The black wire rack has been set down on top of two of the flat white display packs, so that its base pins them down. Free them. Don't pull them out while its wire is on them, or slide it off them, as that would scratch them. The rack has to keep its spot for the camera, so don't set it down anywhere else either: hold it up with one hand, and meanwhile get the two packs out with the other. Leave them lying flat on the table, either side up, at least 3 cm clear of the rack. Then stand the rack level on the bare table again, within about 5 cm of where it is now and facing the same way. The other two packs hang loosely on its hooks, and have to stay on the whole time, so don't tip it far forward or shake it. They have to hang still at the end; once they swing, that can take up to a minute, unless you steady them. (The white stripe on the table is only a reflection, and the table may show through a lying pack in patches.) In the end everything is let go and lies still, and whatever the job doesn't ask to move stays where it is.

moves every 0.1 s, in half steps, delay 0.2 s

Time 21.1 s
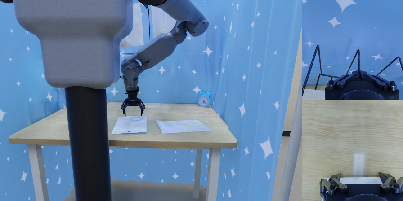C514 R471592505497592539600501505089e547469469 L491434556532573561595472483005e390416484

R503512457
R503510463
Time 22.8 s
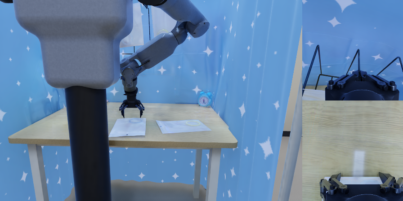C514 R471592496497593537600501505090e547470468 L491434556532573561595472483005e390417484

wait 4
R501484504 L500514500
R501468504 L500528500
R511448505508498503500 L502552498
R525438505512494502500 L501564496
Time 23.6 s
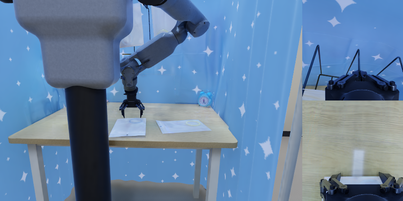C514 R471590496498593537600500506090e548469468 L491435556532573561595472483005e389417484

R550444494514490502500 L503582492500502500495
R564450494518488502500 L505592489
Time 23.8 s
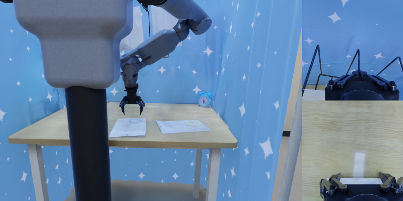C514 R472585496496592540600501507090e551466467 L491440556532572561595472484005e388420485

R575456484518490502500 L506602485
R573456485516490502500 L510606481498504502495
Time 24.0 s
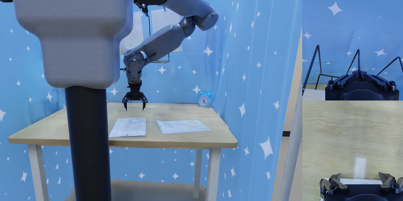C514 R476579496493589545599501512090e557462462 L491448555532572561594472483005e386424486

R563464486512492502500 L509608479
R552470493512496502500 L508608481
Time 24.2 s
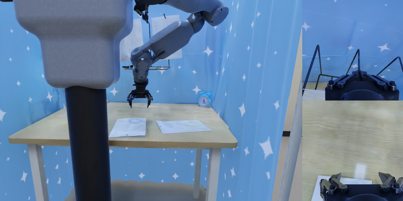C514 R483575495490586551599501517090e564458455 L492458554533572561594472483005e384429488

R530484496506498501500 L508606481
R514496496 L508606483
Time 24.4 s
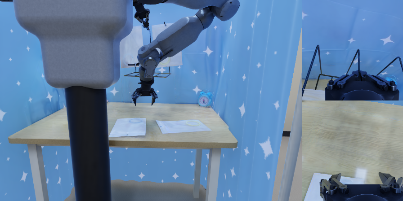C514 R488572494488583554598501520090e570455447 L493468553533572561594472482005e383434489

L506608487
L504608487498502500495
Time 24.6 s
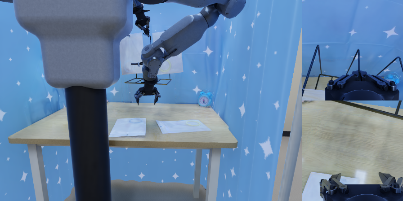C514 R491571494488583555598501521090e573454443 L494478551533572561594472482005e382439489

L501608490
L499606494
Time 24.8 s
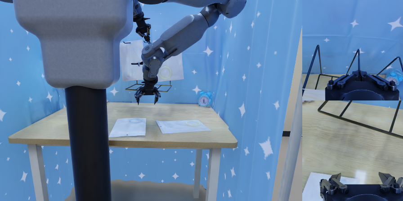C514 R491570494488582555598501521090e573454443 L495489550533572561594472482005e381444490

L499600494498502500495e496568499
L499594494e496570497
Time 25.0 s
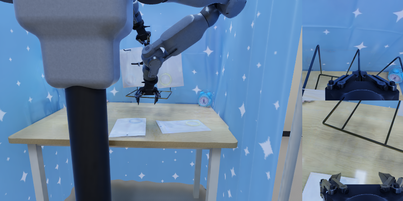C514 R491570494488582555598501521090e573454443 L495499550533572560594472481005e381449490

L499580494
L501566496
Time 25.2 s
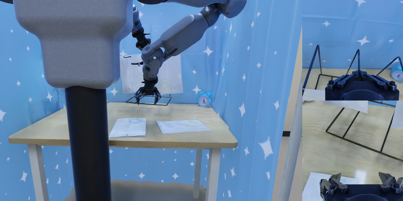C514 R491570494487582555598501521090e573454443 L495509550534573560594472481005e381455490

L500548500
L498536500
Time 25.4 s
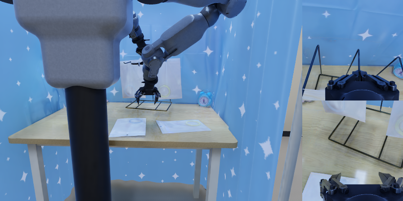C514 R491570494487582555598501521090e573454443 L495516549534573559594472480005e380460489

L500522500
L500518500
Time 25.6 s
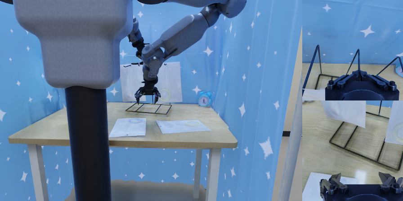C514 R491570494487582555598501521090e573454443 L495520549534573559594472481005e380462489

L500512500e500516498
L500506500e500514498
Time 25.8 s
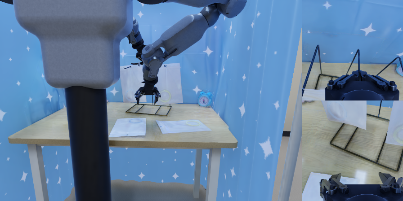C514 R491570494487582555598501521090e573454443 L495522549534573559594472481005e380463489

L500504498
hold
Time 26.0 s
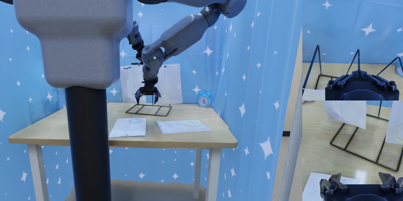C514 R491570494487582555598501521090e573454443 L495523549534573560594472480005e380464489

hold
hold
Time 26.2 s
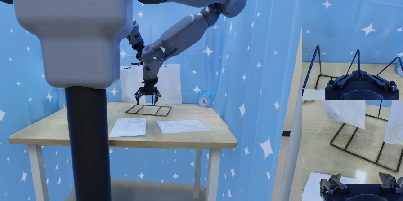C514 R491570494487582555598501521090e573454443 L495523549534573560594472481005e380464489

hold
hold
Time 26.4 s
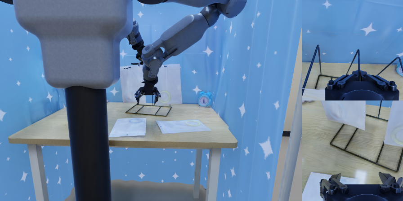C514 R491570494487582555598501521090e573454443 L495523549534573560594472481005e380464489

hold
hold
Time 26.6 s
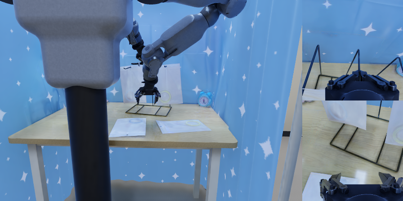C514 R491570494487582555598501521090e573454443 L495523549534573560594472481005e380464489

hold
hold
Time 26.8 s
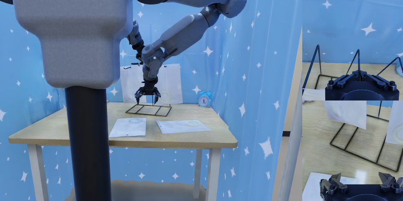C514 R491570494487582555598501521090e573454443 L495523549534573560594472481005e380465489

hold
hold
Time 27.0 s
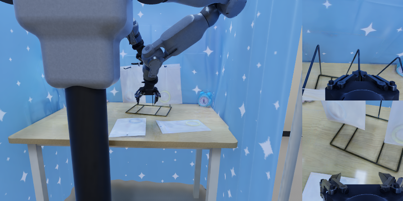C514 R491570494487582555598501521090e573454443 L495523549534573560594472481005e380465489

hold
hold
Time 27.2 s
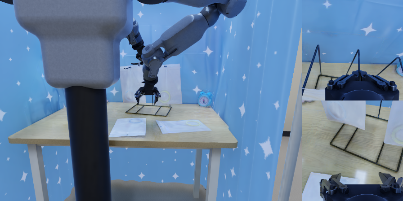C514 R491570494487582555598501521090e573454443 L495523549534573560594472481005e380465489

hold
hold
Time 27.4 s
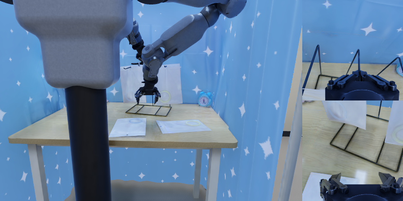C514 R491570494487582555598501521090e573454443 L495523549534573560594472481005e380465489

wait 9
L500500500500502500524
L500500500500502500524
L500500502500500500520
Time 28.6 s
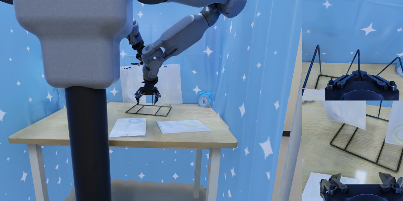C514 R491570494487582555598501521090e573454443 L495523549534573559594472481007e380465489

L500496502500500500505
L502496502
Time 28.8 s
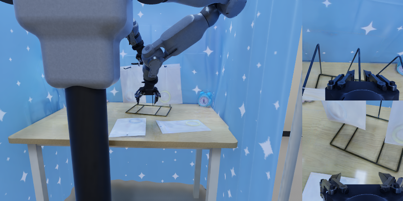C514 R491570494487582555598501521090e573454443 L495524549534573559594472480025e380465489

L502496502
L502496500
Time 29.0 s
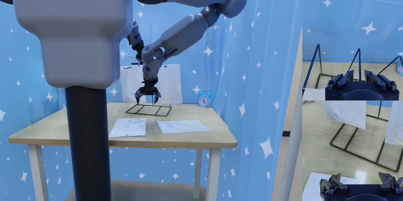C514 R491570494487582555598501521090e573454443 L494524549534573559594472481028e380465489

L497478492
L494458485
L483434476502502500500
L474424469504504499500
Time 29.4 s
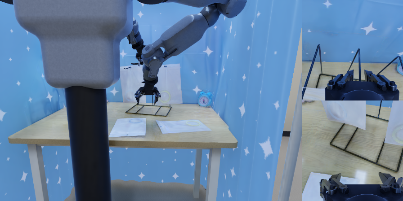C514 R491570494487582555598501521090e573454443 L494521548534573559594472481028e380463489

L455420461508510501500
L440422453510516503500e421476484
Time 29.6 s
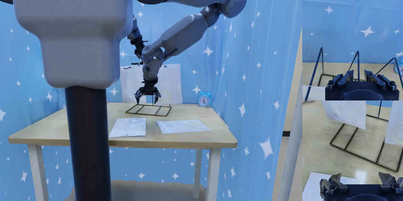C514 R491570494487582555598501521090e573454443 L492515546534573559594473480028e377461489

L445438461508514503500e429482483
L461452467506510501500
